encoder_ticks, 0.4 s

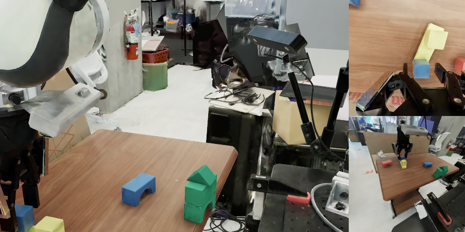R joints 21 42 -9 -100 7 141 0, 649 157 41, 0 0 -100, -16 99 0, 56. Camera 272 548 367, 33 -88 -34, -94 -35 0
2291,2522,1949,913,2132,3653,2043,56

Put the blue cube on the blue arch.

2285,2530,1955,916,2136,3662,2032,16
